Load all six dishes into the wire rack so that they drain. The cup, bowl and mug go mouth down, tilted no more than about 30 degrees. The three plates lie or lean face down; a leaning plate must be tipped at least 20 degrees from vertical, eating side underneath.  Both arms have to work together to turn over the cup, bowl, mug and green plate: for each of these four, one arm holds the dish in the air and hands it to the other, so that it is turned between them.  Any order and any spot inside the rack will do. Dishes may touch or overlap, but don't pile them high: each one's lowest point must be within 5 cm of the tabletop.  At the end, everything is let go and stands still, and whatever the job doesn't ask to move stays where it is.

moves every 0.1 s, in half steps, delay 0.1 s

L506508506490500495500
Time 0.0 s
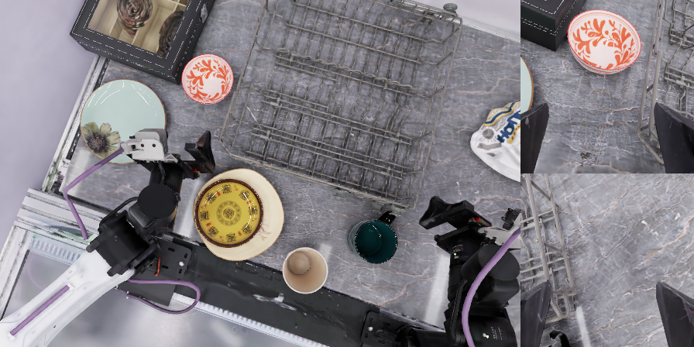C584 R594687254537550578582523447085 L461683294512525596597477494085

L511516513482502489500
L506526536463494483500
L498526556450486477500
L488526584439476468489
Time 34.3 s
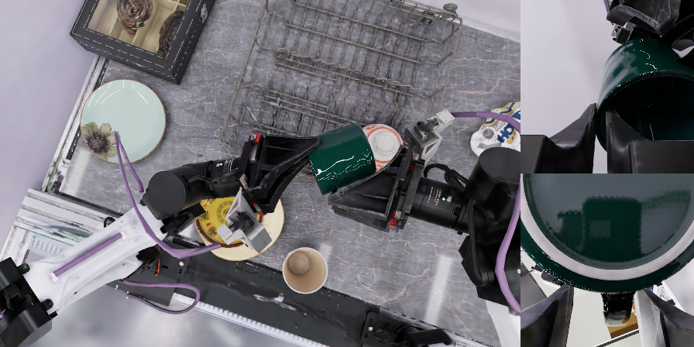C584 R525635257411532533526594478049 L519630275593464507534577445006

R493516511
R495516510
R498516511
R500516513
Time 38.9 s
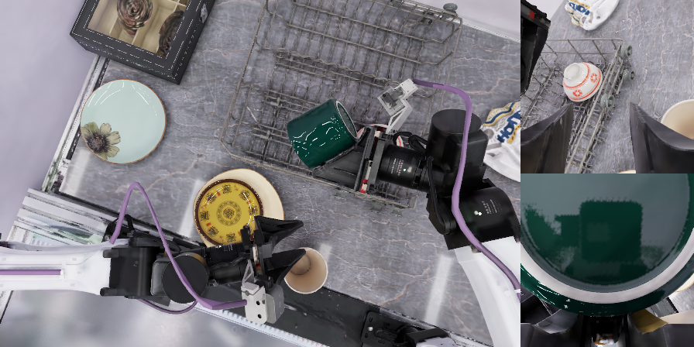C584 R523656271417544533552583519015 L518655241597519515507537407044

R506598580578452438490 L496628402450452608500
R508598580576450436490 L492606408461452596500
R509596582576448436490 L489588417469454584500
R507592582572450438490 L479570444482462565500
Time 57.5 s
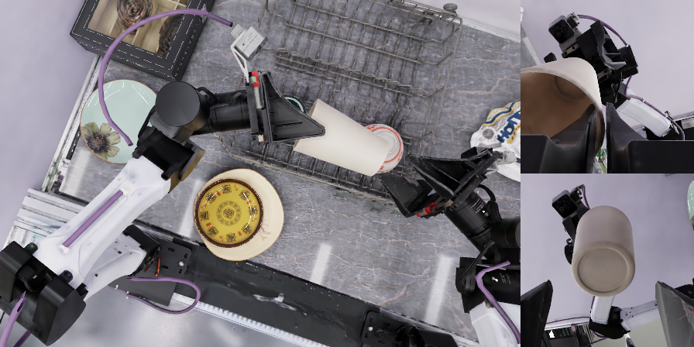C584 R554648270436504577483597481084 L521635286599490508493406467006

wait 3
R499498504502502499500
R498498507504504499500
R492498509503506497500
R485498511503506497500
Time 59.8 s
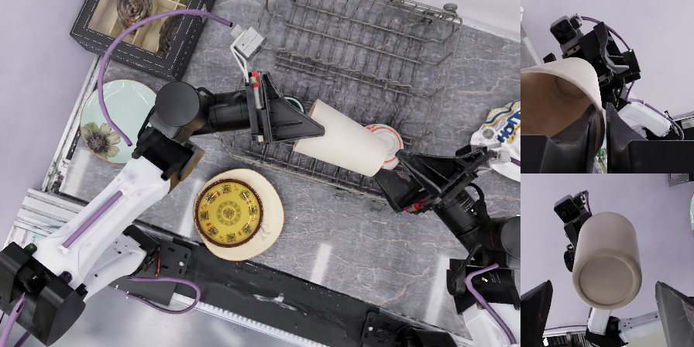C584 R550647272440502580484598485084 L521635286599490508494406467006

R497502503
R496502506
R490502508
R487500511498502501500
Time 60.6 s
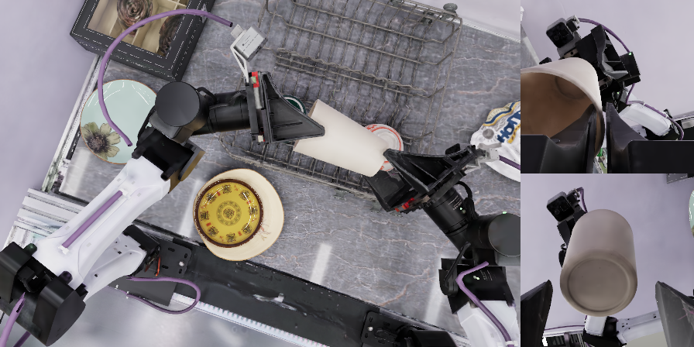C584 R545648273439504579484597483084 L521635286599490508494406467006

R485484518
R487478517
R486478515
R488478515
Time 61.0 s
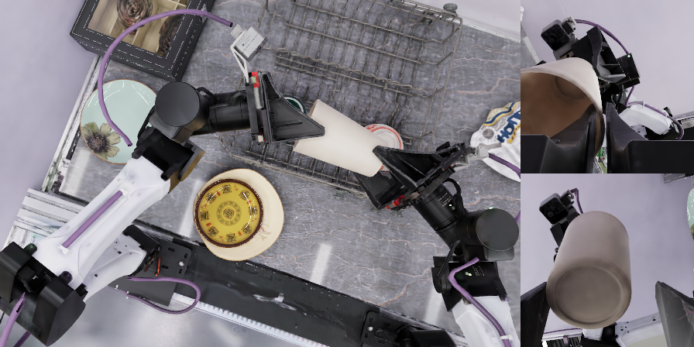C584 R542649274439505579485597482084 L521635286599490508494406467006

R490478514499502504500
R491478511
R495480510
R499480511
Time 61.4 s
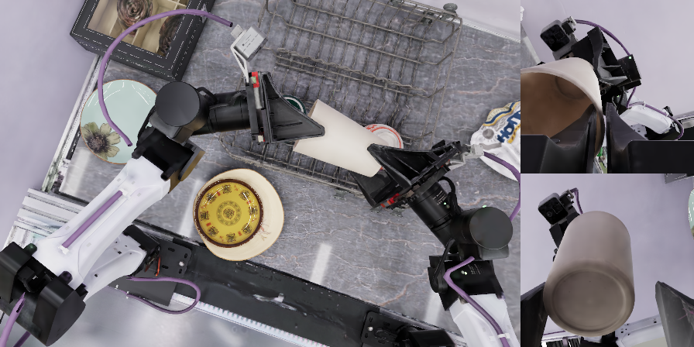C584 R540649275439505579485597482084 L521635286599491508494406467006

R501480510
R501482510
R501482508
R500484506
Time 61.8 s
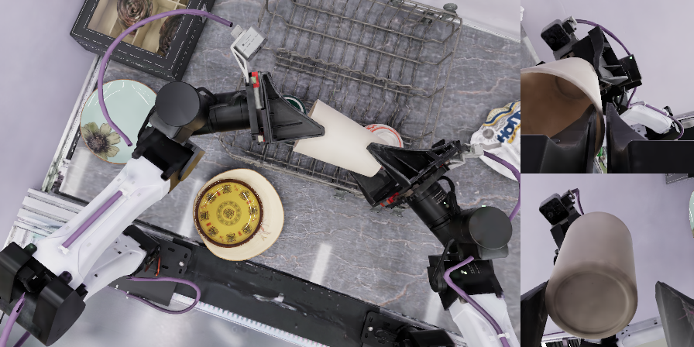C584 R540648275440504580484597483084 L521635286599491508494406467006

R501492504497500503460
R501500502496498501460
R501504502496498501460
R500502500498498501460
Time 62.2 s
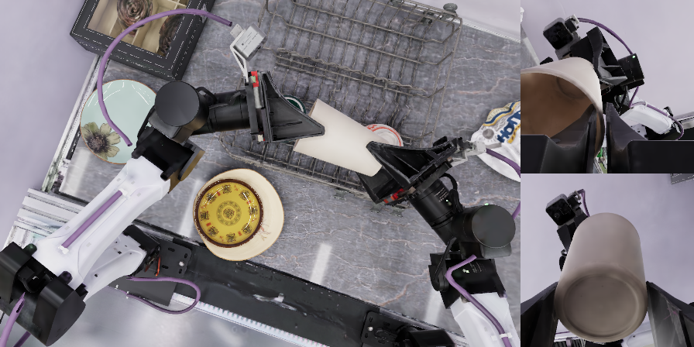C584 R540646276440504580483597483067 L521635286599490508494406467006

R499502498498498501460
R499502498498498501460
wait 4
L500502500500500500539
L500502500500500500539
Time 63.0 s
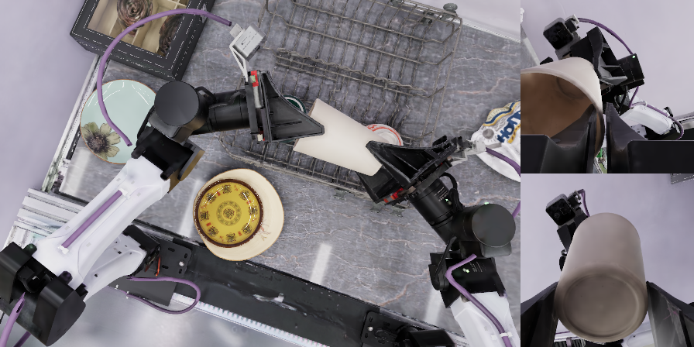C584 R540646276440504580483597483067 L521635286599490509494406467008

L500502500500500500534
R499490498
R499484498508500499490
R499484498508500499490
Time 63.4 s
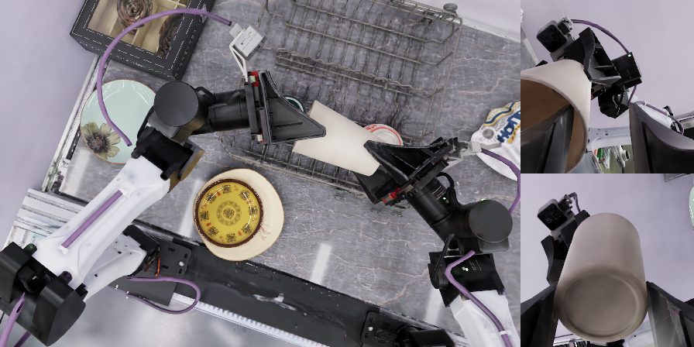C584 R540648276439507579483596478067 L521635286599490508493406467044

R501484497508500499490
R501484497508502499490 L494504500498502501500
R499484498508500499490 L485502501498504501500
R499486498506500500490 L467500507
R501488497 L449500519496502501500
R499492498 L420490533496494501500
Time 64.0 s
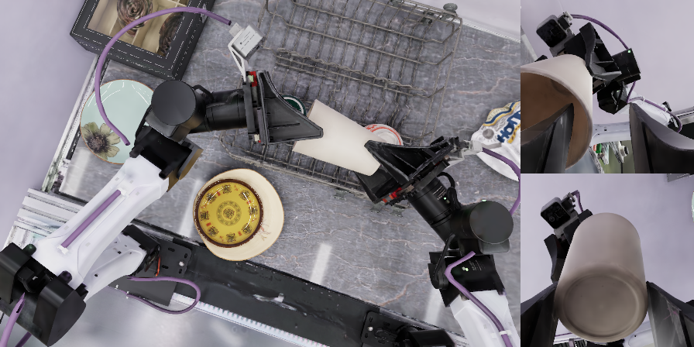C584 R540647276439506579483596480067 L519635287599490507493406467044

R499494498 L404484535494488502500
R499496498 L395478531496484501500
L396478524494480502500
R501522502493502485490 L419492517491484503500
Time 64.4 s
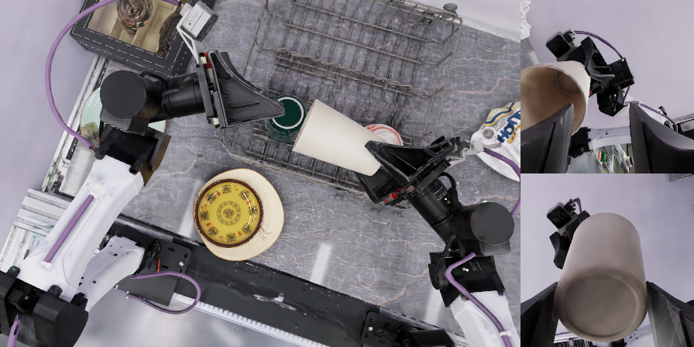C584 R540647276439505579483597481067 L504628293598487515494408462044

R504548505484502472490 L440504516487486504500
R504562507477502451490 L468518513483494506500
R507576508472502436490 L485528511480498505500
R509580508466502419490 L495528510480500505500
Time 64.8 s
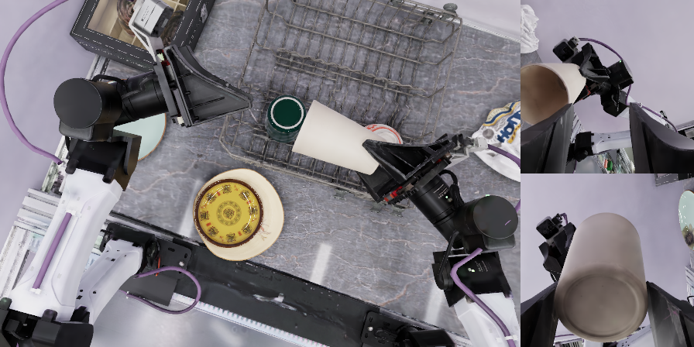C584 R540647277440513579494598479067 L495624294597486521496409459044

R510588505460500408490 L498526511482498504500
R510600503453496400490 L498526511484498503500
R515616501447494393490 L498524513484496503500
R524628496444492390490 L498522511486496503500
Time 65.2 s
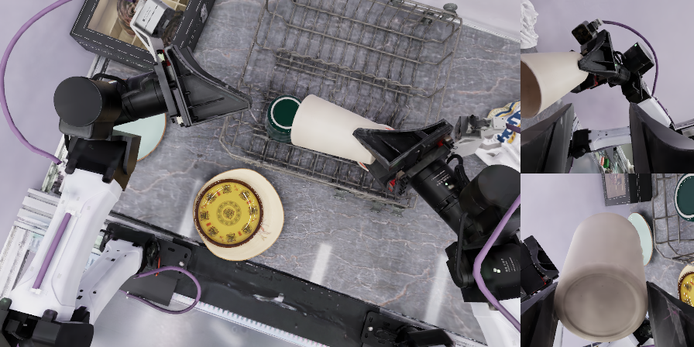C584 R538645281450537578529592475067 L495625294597488520496408462044

R532628487441488387490 L498520511488498502500
R534618482443486388490 L499516509492498503500
R537606479445484388490 L500508506
R532600481451482392490 L501504504
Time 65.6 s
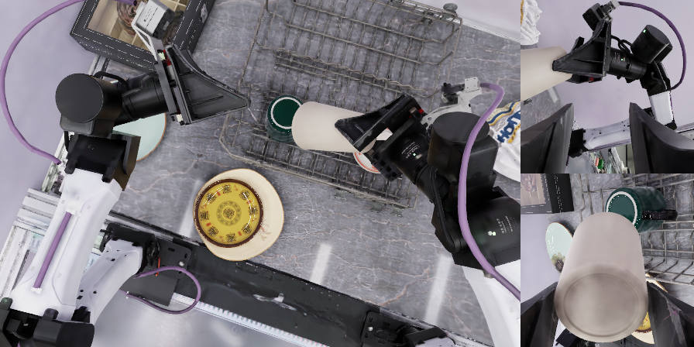C584 R537653286471567568568565465067 L494627294597490522498406466044

R530594483455482397490 L501502504
R527602487459484410490
R525608487465486421490
R531618479469490439490
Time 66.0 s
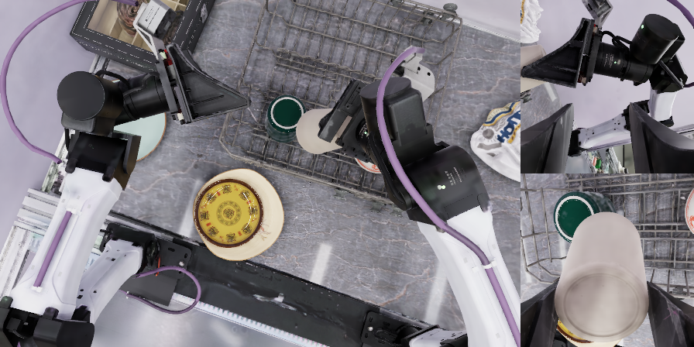C584 R533661289494581558590530467067 L494628295597491522498405468044

R533622474473494450490
R537612471477498463490
R536612469478500472490
R529590473482500479490
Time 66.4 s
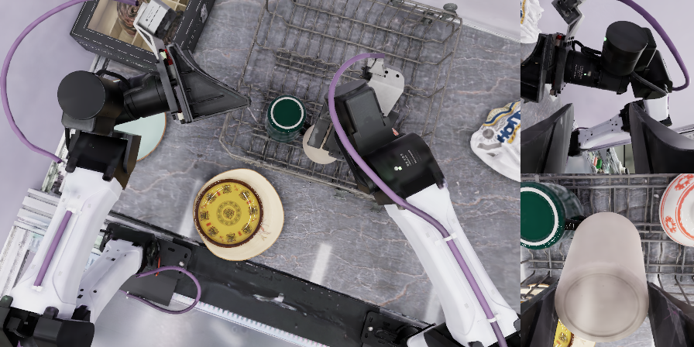C584 R535674288506586551594511469067 L494628295597491522498405468044

R524570477485500482490 L500496500
R521546480489500485490
R521536480491500486490 L500496500
R521532480491500486490 L500496500
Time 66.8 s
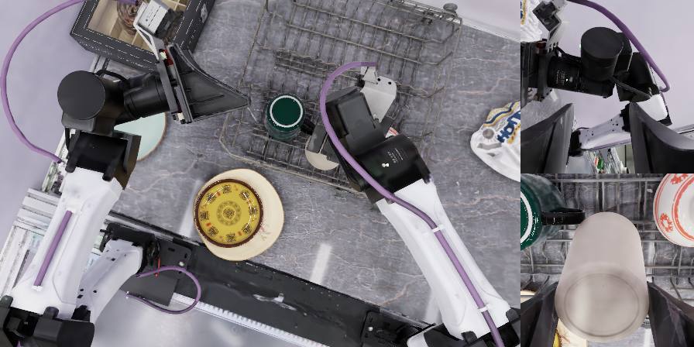C584 R535680287509587548595508469067 L494628295597491522498406467044

R521532480489500487490 L500496500
R521526480491500486490
R521526480491500486490
R521524480489500487490 L500496500
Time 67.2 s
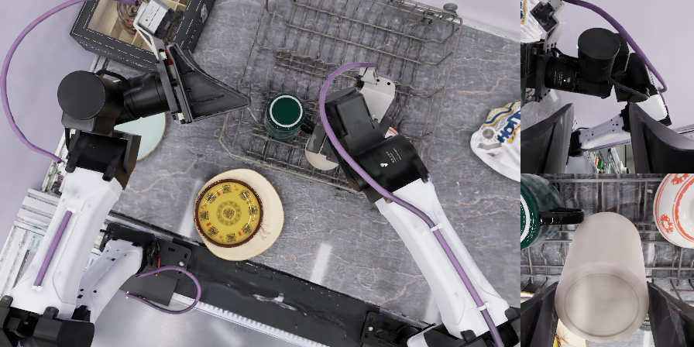C584 R536681287509587548595507469067 L494628295597491522498406467044

R516518480490500489490
R512510485493500492490
R508508487494500494490
R505508490494500496490
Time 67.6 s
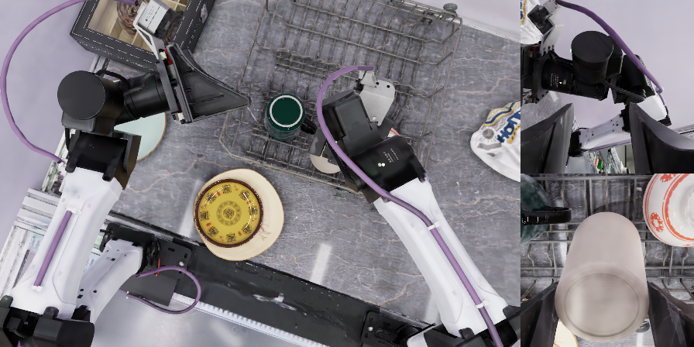C584 R537683286513588547595503469067 L494628295597491522498406467044

R504506492
R501506496
R499504498
R498504501
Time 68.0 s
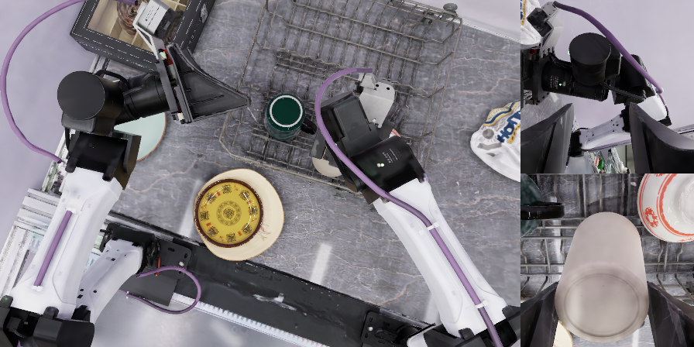C584 R538683284514588545595500469067 L494628295597490522498406467044

R498504501
R498504501
R499504503
R499502503
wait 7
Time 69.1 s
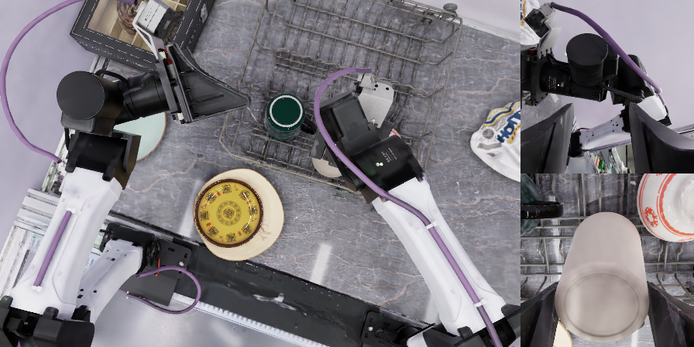C584 R538684284515588544595500469067 L494628295597490522498406466044

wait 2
R497500503
R496504506503500503490
R496512506
R496520506
R498526501
R498526501
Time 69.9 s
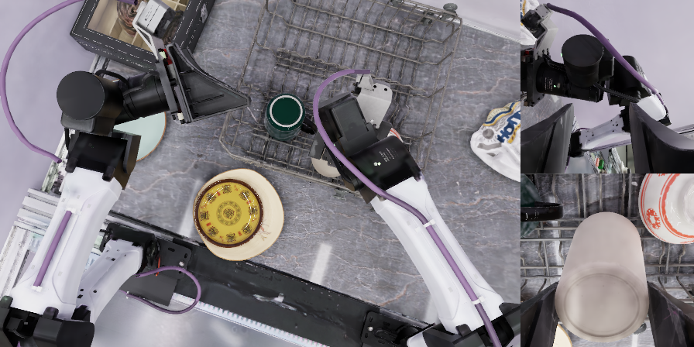C584 R538686284515588544595500469067 L494628295597490522498406466044

R498518501503500501490
R497510503
R499504503
hold
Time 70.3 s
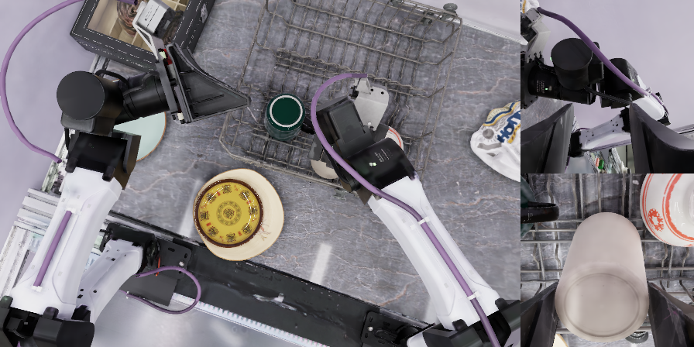C584 R538690284515589544595500469067 L494628295597490522498406466044

R500500500501500502519
R500500500501500502519
R500500500501500502518
hold
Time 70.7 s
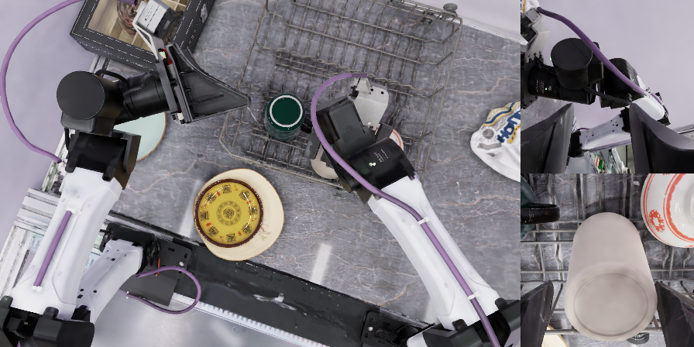C584 R538690285515588544595500469084 L494628295597490522498406466044

hold
hold
hold
R499496498
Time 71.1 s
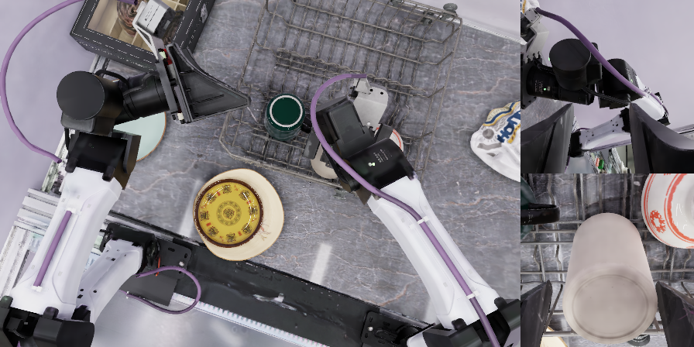C584 R538690285515588544595500469085 L494628295597490522498406466044

R499496498
R500492494
R502488489496500499500
R502472489
R502454487
R489430493503504508500
R478416497509508514500
R455428479513514527500
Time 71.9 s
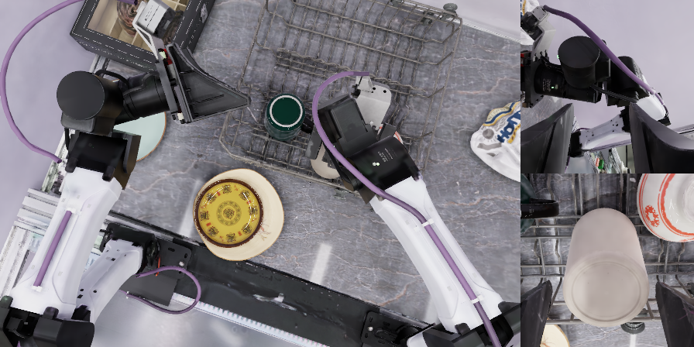C584 R538686284515589544595500469085 L494628295597490522498406466044

R434438461517520539500
R406464428520524552491
R388492411521526563491
R374520403523528575478
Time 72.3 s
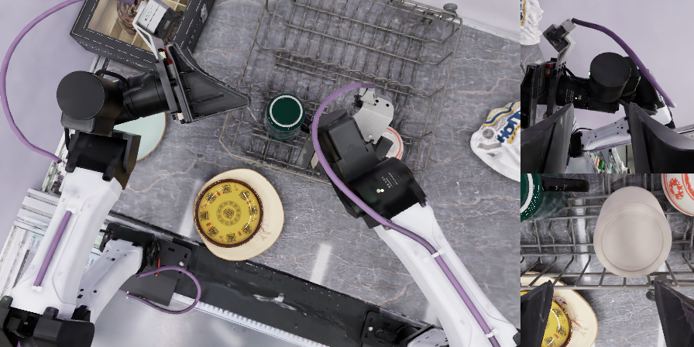C584 R530680276505587549592515463080 L494628295597490522498406466044

R364530411526530582484
R363534413526530588474
R364528415527528592484
R378524421523522587474
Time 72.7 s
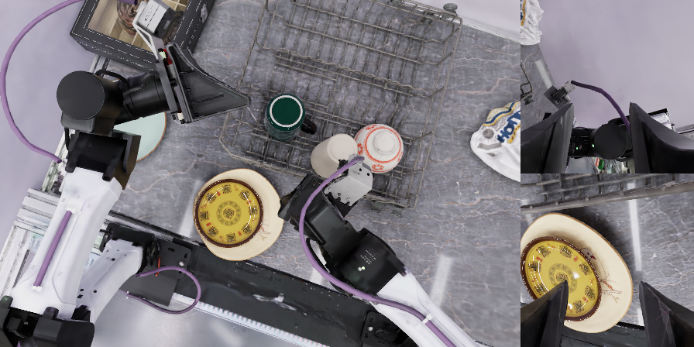C584 R515690255485582555580543458052 L494628295597490522498406466044

R393520426519518580484
R419506454515516563483
R438498472512516549493
R458480500510514537500
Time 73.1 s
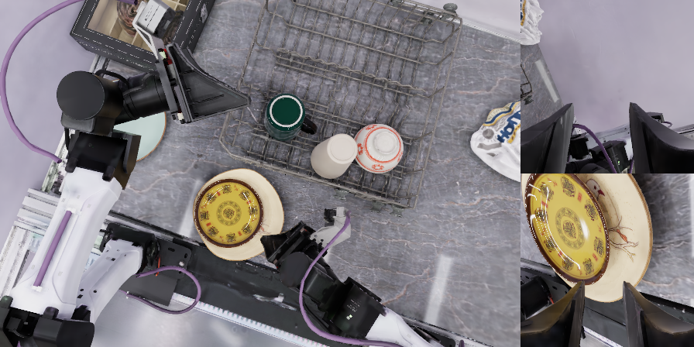C584 R504700238464573558564564458029 L494628295597490522498406466044

R473472513509512527500
R483472518508510516500
R489476516506508511500
R494482513504508507500
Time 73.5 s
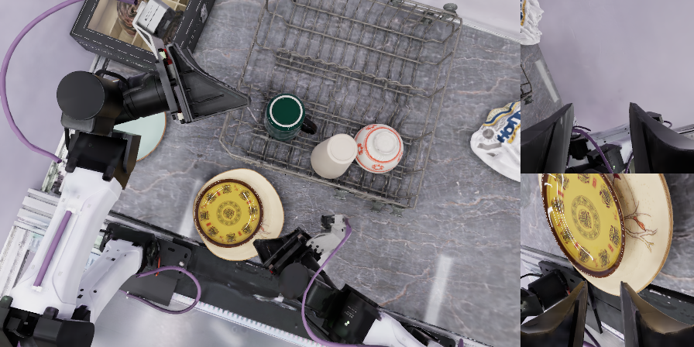C584 R500699238459568561555571457026 L494628295597490522498406466044

R493484511504506507500
R495486510504506507500
R494488506504504505500
R497492503
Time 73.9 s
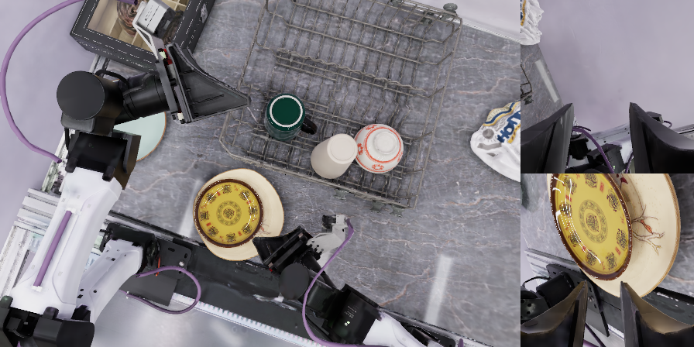C584 R500698239459566563552573457026 L494628295597490522498406467044

hold
hold
hold
R494502502503498501500 L488518502495494504500
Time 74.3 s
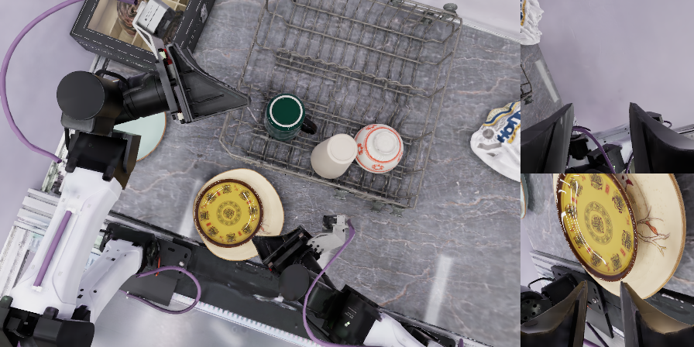C584 R499697239459565564551574457026 L494628295597490522498406467044

R489502506503498503500 L478536503490488508500
R485516507 L449566505481476513500
R485536507 L423594503474466517500
R487560506 L396622499470454523500
R492578503498498494500 L383638497466446524500
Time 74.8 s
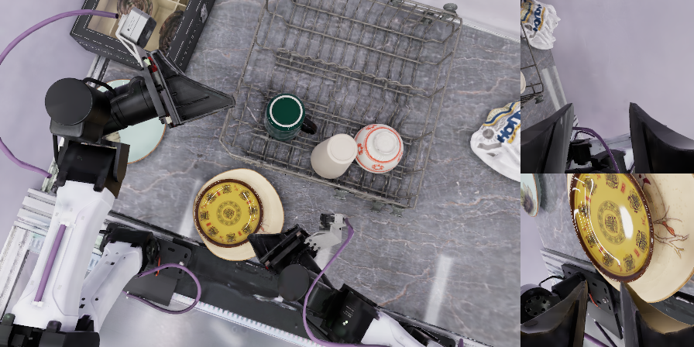C584 R497697241457562566548577459026 L486634296594496534506404474044

R498576501497498492500 L376650495462442525492
R498566501498498494500 L375658492460442524492
R493548504 L375660487458442525489
R492542507 L376664483457442523494
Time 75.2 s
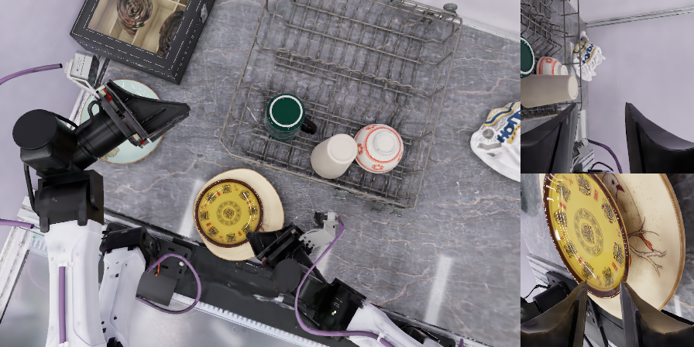C584 R496705241458563565549576458026 L465650297576512564522403492036

R491540510498498494500 L377662472457444523492
R487538513498498494500 L378658465459444522495
R484532516498498494500 L378654457458446520500
R479522518 L380650450459448522500
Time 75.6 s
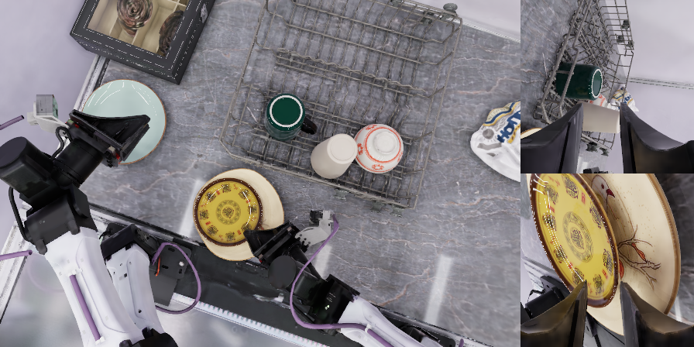C584 R495710242458564564550575457026 L442670296547532582530407520028

R477510518 L380642444456450521500
R480506515 L382636439455452517500
R487508511 L397622440460458512500
R492510507 L414610440463464508500
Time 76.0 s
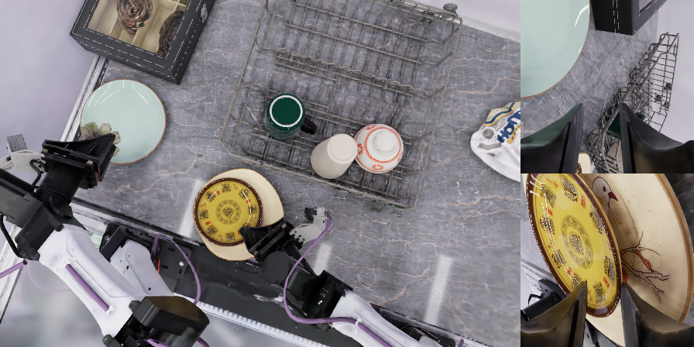C584 R492711244458564564550575457026 L420688289515552584527416547028

R492508507 L445582451472478505500
R494508506 L464560462480486505500
R494508506 L485538475490496501500
R496506506 L501526485
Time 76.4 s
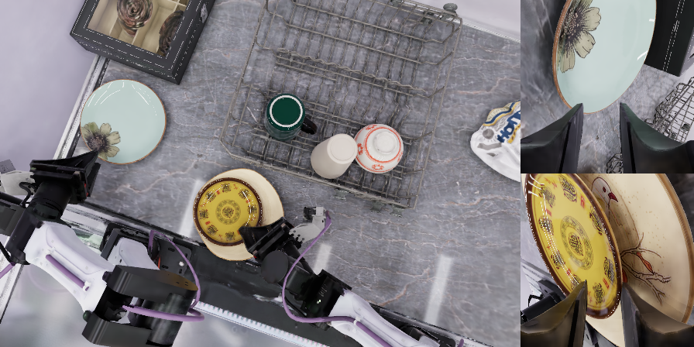C584 R492711244458564564550575457026 L409699282501564577519425563028

R497504505499498498474 L510518492
R499502503499498498474 L513514496
R501500502499498498483 L513512496
R501504497 L513512496
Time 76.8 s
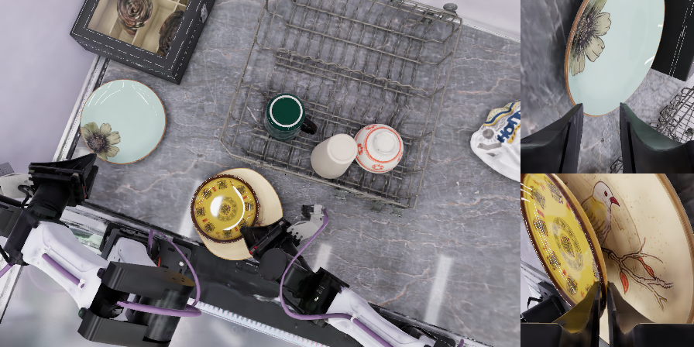C584 R491711245459564565550575458005 L408700281500565576520426564028

R502508493 L513510496
R502508493 L508504497
R502506493 L504500501
R502508493 L503496501
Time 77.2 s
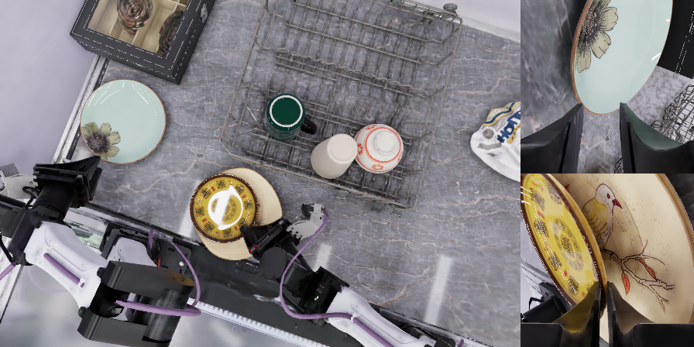C584 R491711245458564565551575458005 L409702281501566575520426564028

R506506492496498495496 L505496503
R509504490496498493496 L505496503
R511492488493500492496 L505496503
R514482487493500492496 L503498501
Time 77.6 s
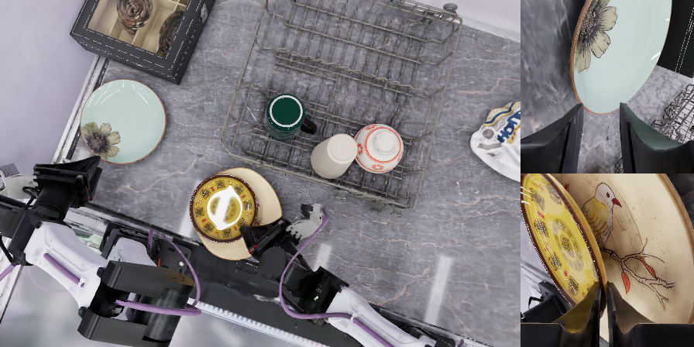C584 R491711245458564564551575458004 L409702281502566576521426564028

R515454489496500493496
R513430489
R503408497501500502496
R493388504505502509496
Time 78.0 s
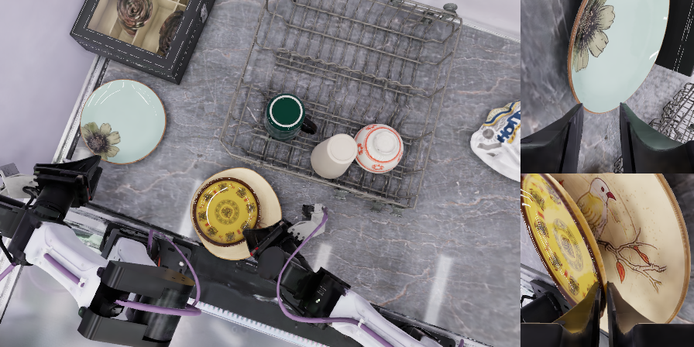C584 R493708244462569561556570456004 L410701281502565576521425563028

R492398507506504511496
R494416506506504511496
R499444504505504509496
R499462504504504507496
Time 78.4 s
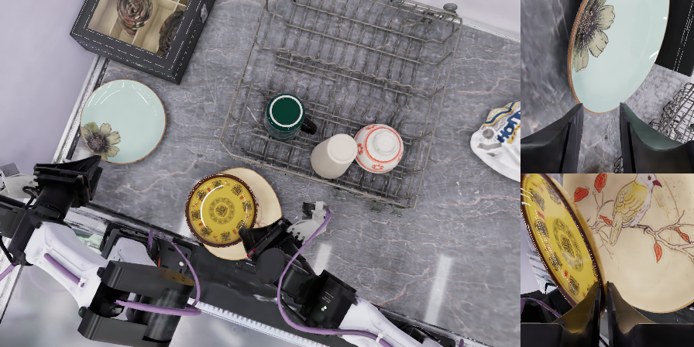C584 R491697244460568562555572457004 L410701281502565576521425563028

R497466505505504509496
R496462508506504511496
R492460509506504513496
R492458509508504512496
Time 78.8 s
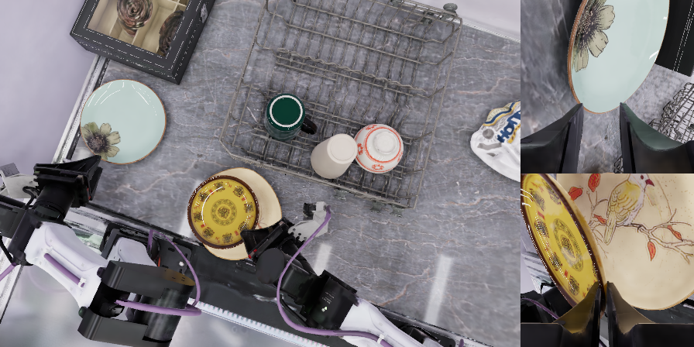C584 R492697244461569561556570456004 L410701281502565576521425563028

R492460509508504512496
R492466509506504511496
R494478508504504507496
R496490508504504505496
